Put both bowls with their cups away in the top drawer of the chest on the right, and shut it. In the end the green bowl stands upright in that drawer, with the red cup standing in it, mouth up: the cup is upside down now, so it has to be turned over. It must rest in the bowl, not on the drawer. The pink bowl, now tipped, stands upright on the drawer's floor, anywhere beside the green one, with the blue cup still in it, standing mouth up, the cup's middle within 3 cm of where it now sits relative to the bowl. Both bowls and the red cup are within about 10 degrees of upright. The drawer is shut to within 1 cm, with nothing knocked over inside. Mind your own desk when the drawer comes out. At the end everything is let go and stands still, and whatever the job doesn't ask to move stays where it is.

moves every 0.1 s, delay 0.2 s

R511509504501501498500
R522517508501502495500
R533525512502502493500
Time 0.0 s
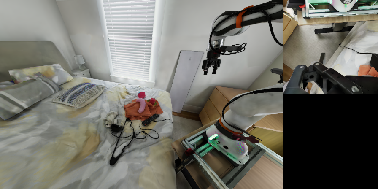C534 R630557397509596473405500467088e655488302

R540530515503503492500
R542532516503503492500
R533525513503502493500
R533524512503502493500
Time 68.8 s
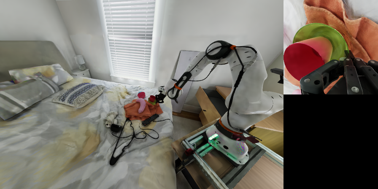C534 R549661442463592511559533426003e627517394

R513448501507502483497
R508465499505503489497
R506481499502503494497
R505493500501503497497
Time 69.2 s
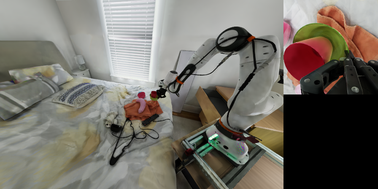C534 R554645444478596517566527430003e623503380

R504500501500503498497
R502501502
R499500502
R497499501
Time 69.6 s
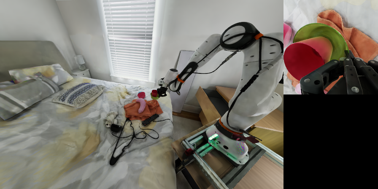C534 R556642443482597518566526430003e623499375

R497499502
R497498503
R498498504
R499499504
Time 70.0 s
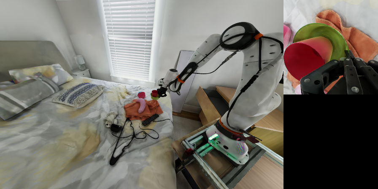C534 R555642443483597518565525429003e622499375

R500500503
hold
hold
hold
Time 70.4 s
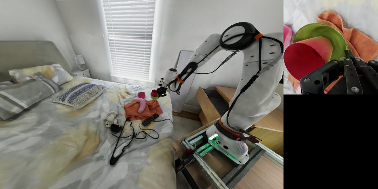C534 R555642444483597519565525429003e622499375

hold
R513501502500501500497
R527501504500503500497
R541501506500505501497
R550500505500507501497
R554498504501507501497
R541496501501504502497
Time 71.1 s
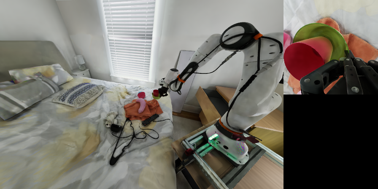C534 R561643446485597519562524426003e624499375

R539495500502503502497
R540495500502503502497
R545495500502504502497
R538496499501503502497
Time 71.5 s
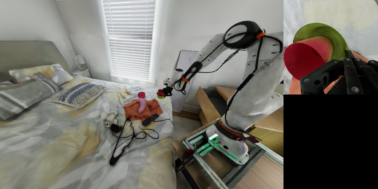C534 R575643449487597520556524421003e629498375

R540496500502503502497
R541495501502504502497
R545495501502504502497
R537495500502503502497
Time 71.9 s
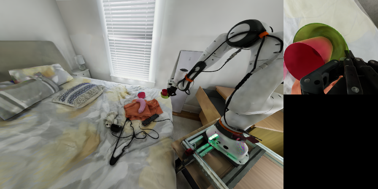C534 R587643450488597521552524418003e633496374

R538495500502504503497
R538495500502504503497
R542496501501505503497
R535496500501504502497
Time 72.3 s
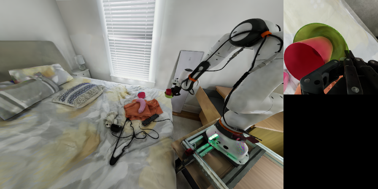C534 R599643452490597522547524415003e638495373

R536496501502504502497
R537496500502504502497
R542496501502505502497
R535496500502504502497
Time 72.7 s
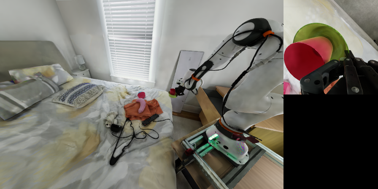C534 R611643454491597522542524412003e643495373

R537496501502504502497
R537496501503504502497
R541496501503505502497
R534496500503504502497
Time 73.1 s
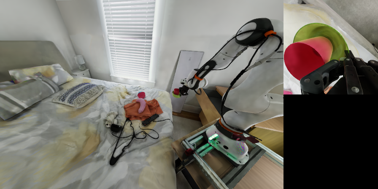C534 R623643455492597522536524410003e648495372

R535497500502504502497
R537497501502505502497
R541498502502505502497
R534498501502504502497
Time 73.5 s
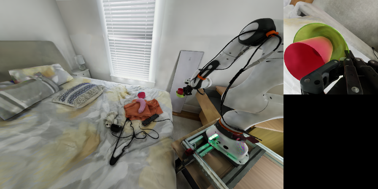C534 R635643457493597523531524408003e652495372

R535499502502504502497
R536500503502505502497
R541501504502505502497
R533501504502504502497
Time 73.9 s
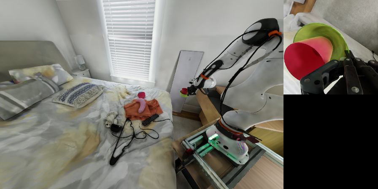C534 R648642457494597524525525406003e657495370

R535502506502504502497
R536503507502504502497
R540504509501505502497
R533505508501504502497
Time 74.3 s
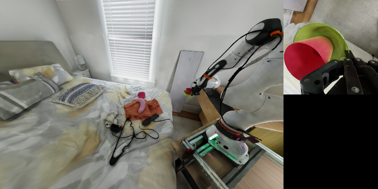C534 R660642457496597525519526405003e661495369

R535505508501504502497
R536506507501505502497
R542506507501505502497
R535505506501504502497
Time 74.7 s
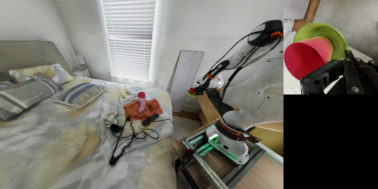C534 R671643458498596526513526404003e666496369

R537506507501504502497
R539506507501505502497
R543507507501505502497
R535506506501504502497
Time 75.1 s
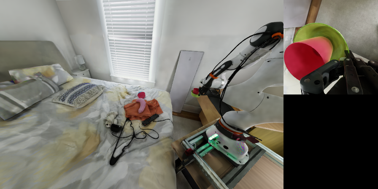C534 R683643459499596527507527404003e670498368

R538507506501504502497
R540508506501505502497
R545508506501505502497
R537507506501504502497
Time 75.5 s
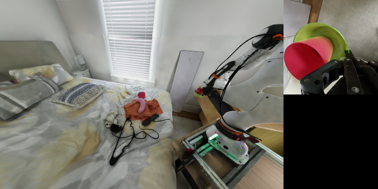C534 R695644460501596527501527404003e675500368

R539508506501504502497
R540508506501505502497
R545508506501505502497
R537508505501504502497
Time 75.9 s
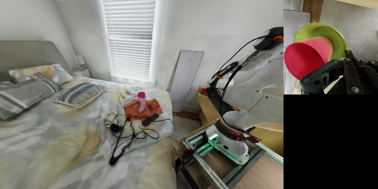C534 R707644460502596527495527404003e680502368

R539508505501504502497
R540509506501505502497
R545509506501505502497
R537508506501504502497
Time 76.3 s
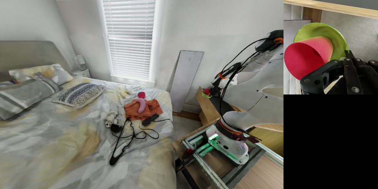C534 R719645460504596526489527404003e684505368

R539509506502504502497
R540509506502505502497
R545510506502505502497
R537509506502504502497
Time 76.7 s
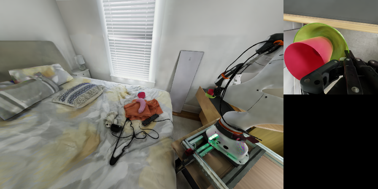C534 R731646460506596526484527405003e688508368

R539510506502504502497
R541510507502505502497
R546510507502505502497
R538510507502504502497
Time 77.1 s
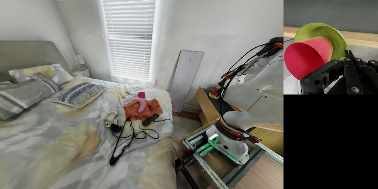C534 R742647461508596526478527406003e692512368

R537517507502504502497
R536525507502504502497
R539532507502505502497
R530528507502503502497
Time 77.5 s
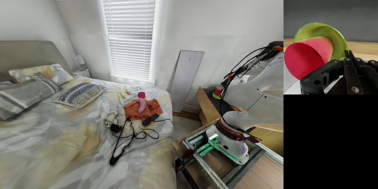C534 R754648461509596525473527408003e696516369

R522536507502502502497
R513543507502501502497
R510550507502500502497
R508543507
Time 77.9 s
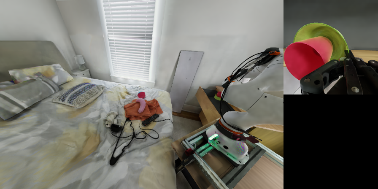C534 R762656461510596525468527409003e701524372

R507545508503499500497
R507546508503499500497
R506551508503499499497
R506543508503499499497
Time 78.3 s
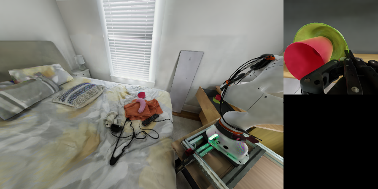C534 R763668460508597524467525409003e704533374

R506546508504499499497
R506547507504499498497
R507551507503499498497
R506541506503498498497
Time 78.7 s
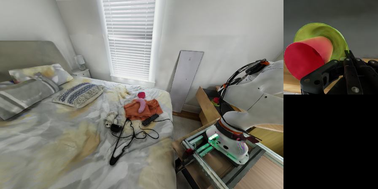C534 R763680461507597524466525409003e706542377

R506541507503498498497e506542504
R506539507503498498497
R507535506503499498497
R506533506504500499497
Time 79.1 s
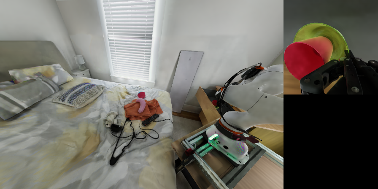C534 R763691461507597523467525409003e707551379

R505530506504500499497
R505526506504500498497
R504522506504499498497
R504519506503499498497
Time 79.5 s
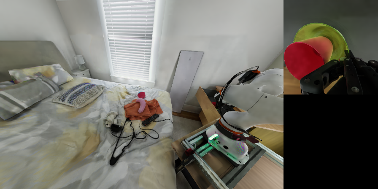C534 R764699461507597523467525409003e708559379

R503517506503499498497
R503515505503499499497
R503515504503499499497
R503516503503499499497
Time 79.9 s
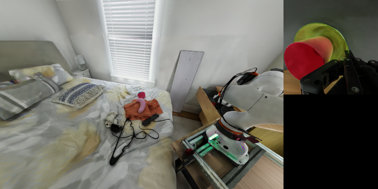C534 R764703461508597524467525409003e708563380

R503516503503499499497
R502513503503498499497
R502510503503498499497
R501509503502498499497
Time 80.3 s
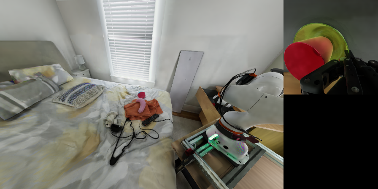C534 R764705461508597524466525409003e708566380

R500509503
R500509503
R499508502
R498508501
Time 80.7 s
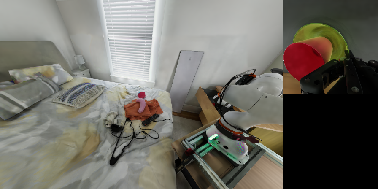C534 R765706462508597525467526409003e708567380

R497507500
R497507499
R497507499
R497507499
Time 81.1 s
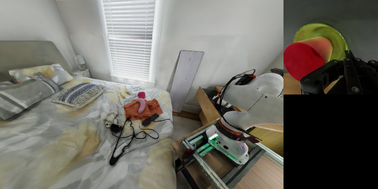C534 R765706462509596526469527409003e707567380

R496506499501501501514
R496506499501501501511
R496506499501501501510
R499502501
R502497502
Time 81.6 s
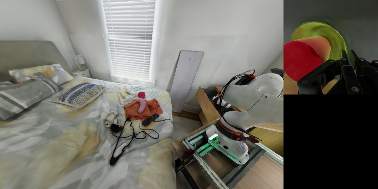C534 R764708462509596525469527409013e707568380

R503495502
R502495501
R501496500
R499497499
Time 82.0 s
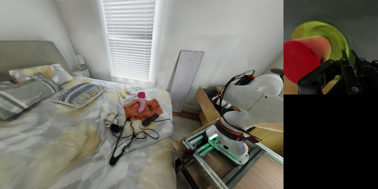C534 R765709463509596526468528409014e707570380

R499498498
R498485495
R497472492
R496450491
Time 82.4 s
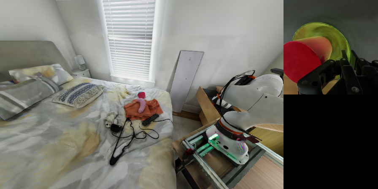C534 R765708463509596527468528410014e708569379

R493433489
R491421489
R488415487
R486416485497500502500
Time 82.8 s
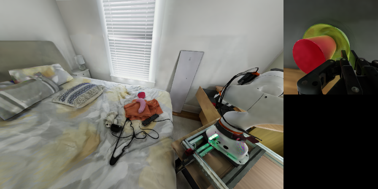C534 R767697464510595529468530410014e708560378

R484418482496500503500
R484430481496501503500
R484440481496501503500
R485463482496501503500
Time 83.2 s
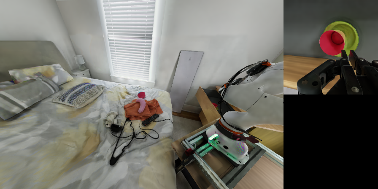C534 R768673465510595530470532410014e707541375

R486481483496502503500
R488494485497502502500
R490501487497502502500
R492501489497502502500
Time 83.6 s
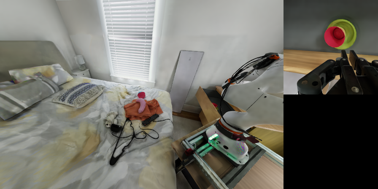C534 R766660463510595529470530410014e704530371

R494499491498502501500
R496498492498502501500
R497497494
R499497496
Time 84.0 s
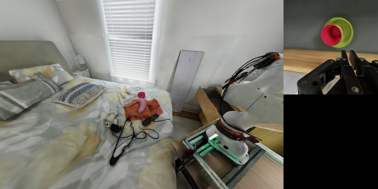C534 R764661462508596528469529409014e704529371

R500498498
hold
R501502500
R501502500
